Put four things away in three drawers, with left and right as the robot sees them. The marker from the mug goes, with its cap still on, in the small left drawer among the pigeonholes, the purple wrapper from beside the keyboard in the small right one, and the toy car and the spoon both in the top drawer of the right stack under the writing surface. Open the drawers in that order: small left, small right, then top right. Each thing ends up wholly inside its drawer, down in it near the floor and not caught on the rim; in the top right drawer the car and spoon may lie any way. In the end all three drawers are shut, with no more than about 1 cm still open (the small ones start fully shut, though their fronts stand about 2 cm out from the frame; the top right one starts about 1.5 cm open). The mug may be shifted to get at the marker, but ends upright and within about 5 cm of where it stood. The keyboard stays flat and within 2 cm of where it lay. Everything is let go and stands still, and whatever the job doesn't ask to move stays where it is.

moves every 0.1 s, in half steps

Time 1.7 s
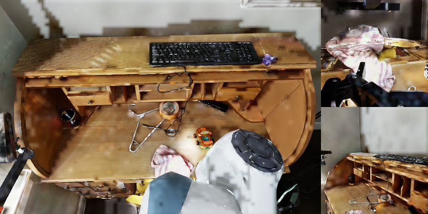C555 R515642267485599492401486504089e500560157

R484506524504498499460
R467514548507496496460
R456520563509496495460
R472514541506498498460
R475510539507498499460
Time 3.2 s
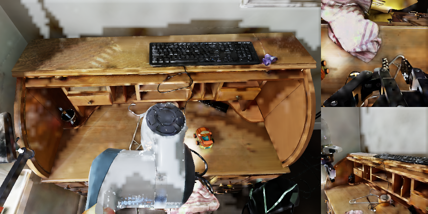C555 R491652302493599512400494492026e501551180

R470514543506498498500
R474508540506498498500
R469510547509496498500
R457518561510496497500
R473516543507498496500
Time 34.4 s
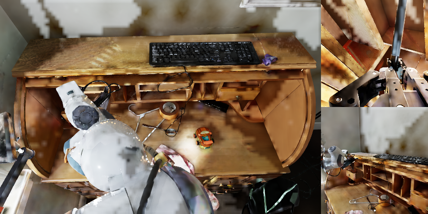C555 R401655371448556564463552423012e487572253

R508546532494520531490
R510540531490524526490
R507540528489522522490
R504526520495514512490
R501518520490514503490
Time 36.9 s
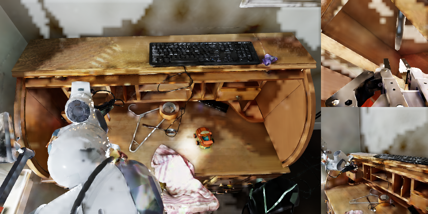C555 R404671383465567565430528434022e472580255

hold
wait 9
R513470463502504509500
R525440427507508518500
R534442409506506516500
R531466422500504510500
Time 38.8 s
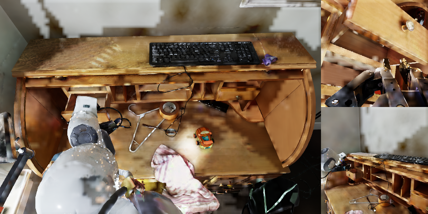C555 R414661358461564567423517439022e481564241

R527532454489502496500
R517560480491502495500
R509566498492502496500
R508548522496506498500
R507532543497508500500
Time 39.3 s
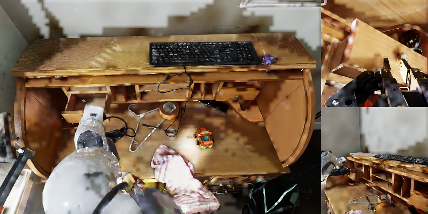C555 R418673354465570563421514440022e480565242

R498518564500510503500
R497508572501512504500
R500496575504512505500
R497498565503510503500
R499500545503506503500
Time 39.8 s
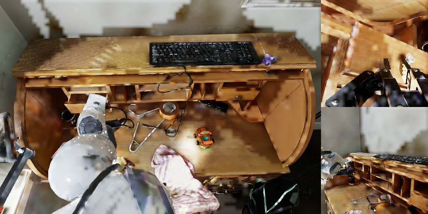C555 R418675372468568567415512448022e475573250

R501500536501506502500
R500498531
R500500534500504500500
R500500528501504502500
R503500516
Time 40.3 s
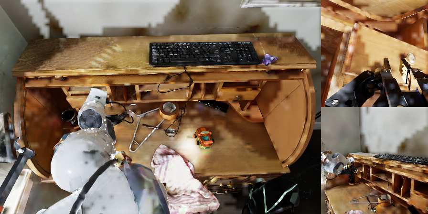C555 R417675379470567568413511451022e473577254

R502500512
R501500514
R501500517
R501500517
R500500516
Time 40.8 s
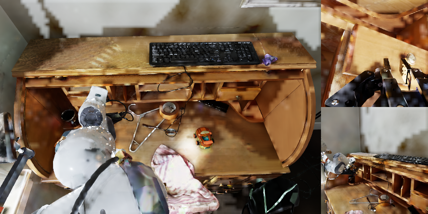C555 R417675382470567568413511452022e473579255

R500498513
R501500507
R500500500
R500500500
R500500490
R501498492
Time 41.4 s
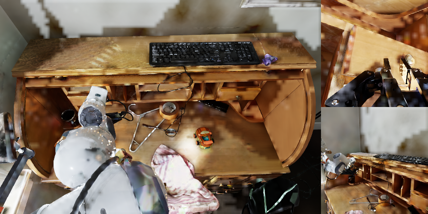C555 R417676382470567568413510451022e473579255

R502498493
R504498499
hold
hold
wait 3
R517496473499500498523
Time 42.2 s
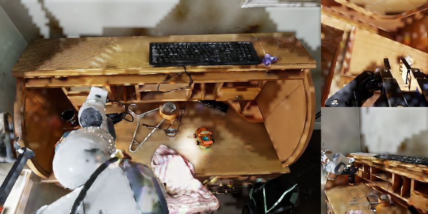C555 R418676381470567568413511451023e473578254

R533494449497502497523
R542490431496502495520
R525494456497500497511
R530496467496502498500
R546500467497504497500
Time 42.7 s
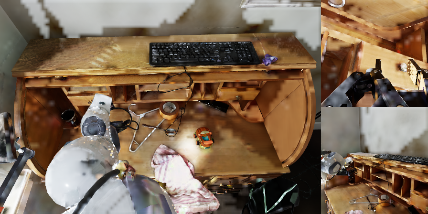C555 R427674369473570567413512453045e476570247

R559496452496504495500
R536494465
R540498482499504498500
R556502492499508498500
R575502487497510500500
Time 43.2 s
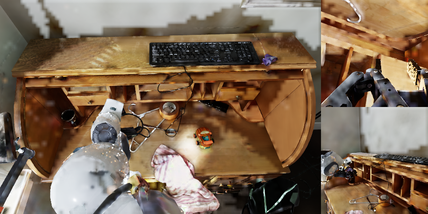C555 R441674363479572566410513458045e481564242

R545498489
R540500492499506498500
R552504493499508498500
R570502491499510498500
R549498493
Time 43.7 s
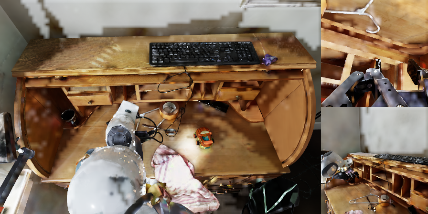C555 R455674361484573567408513464045e485562239

R542500494499506498500
R549502493498508501500
R573502491497510500500
R549498493
R540500495499504498500
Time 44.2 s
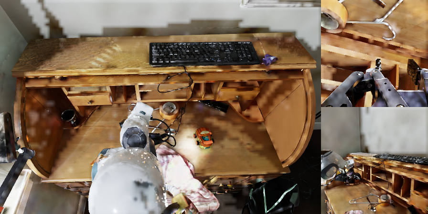C555 R470674359489574567405513470045e491560237

R550504495499506498500
R576504494497510497500
R547500495
R539500497499504498500
R554502499499506498500
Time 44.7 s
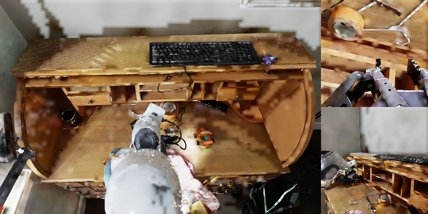C555 R484675358495574567404514477045e494559236

R577502499497506497500
R546500499
R540502498499504498500
R550504500500506497500
R572504500499506496500
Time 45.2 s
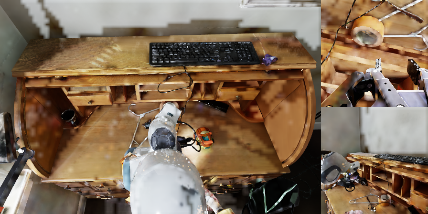C555 R498675358500575566403516481045e498559236

R548502502
R544502503497504497500
R552504506499504496500
R572504508498506494500
R549506506
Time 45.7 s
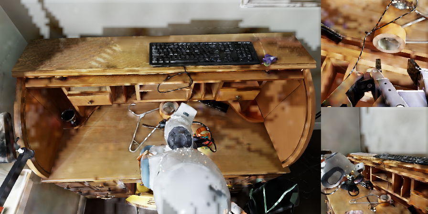C555 R516676358506576565403520486045e504559237

R542504507499502496500
R553504508
R577506509499504493500
R550504508
R533504509499502496500
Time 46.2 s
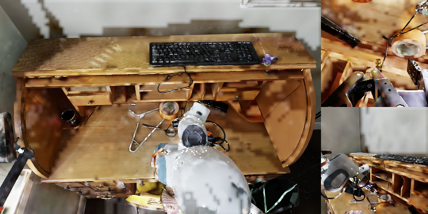C555 R529676359511576565404524488045e508561239

R550504510499502496500
R581506510499504493500
R547506510
R539504509499500496500
R553502511498502494500
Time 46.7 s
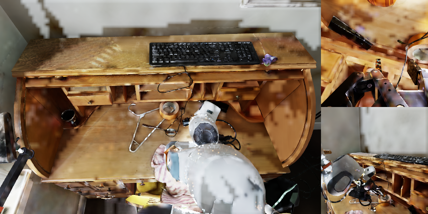C555 R544677361516575564404528491045e512563241

R579506510498504494500
R547506510
R542506510499500496500
R553504511499502493500
R574506511499502493500
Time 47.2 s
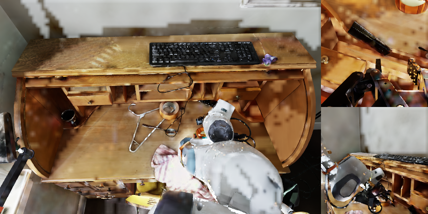C555 R560678363522575563406533493045e517566244

R547506510
R546504509499502496500
R553502511498502494500
R571504514499504493500
R552506509
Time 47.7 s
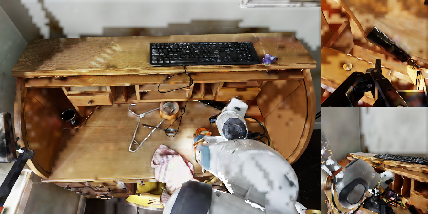C555 R576679364527574562407537496045e523570246

R544506513499500496500
R551504518499500496500
R576504520499502493500
R548506514
R533504530500500497500
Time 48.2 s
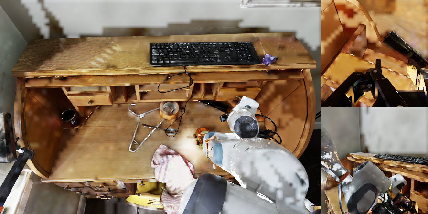C555 R588680368531573561409541497045e529575249

R539502543500500497500
R557504554501500494500
R539506538
R521504535
R517500536502500499500
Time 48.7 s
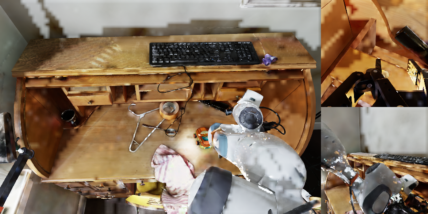C555 R597680378533571562410544497045e534582253

R520502540
R517506533
R512502524
R508498519
R503502516
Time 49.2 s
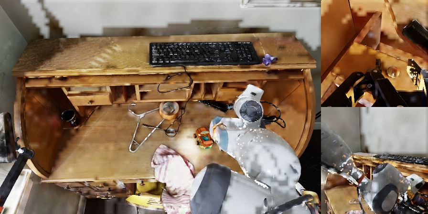C555 R600680384533571562410544498045e536587256

R501502517
R501502517
R501500517
R500502516
R502502512
